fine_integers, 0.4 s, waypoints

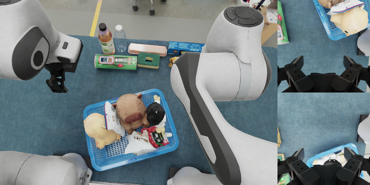R 312 -208 285, -9 -4 -100, -99 -6 9, 85. L 306 235 288, -9 -3 -100, -100 3 9, 85. Camera 69 -31 906, 33 4 -94, 11 -99 0
31230,-20773,28454,22216,-20886,-511,8500,30607,23454,28838,21225,-21920,-604,8493

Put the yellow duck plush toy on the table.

27903,-7325,21914,22379,-17055,-1441,8500,22251,16955,24427,17173,-21171,-1334,8492
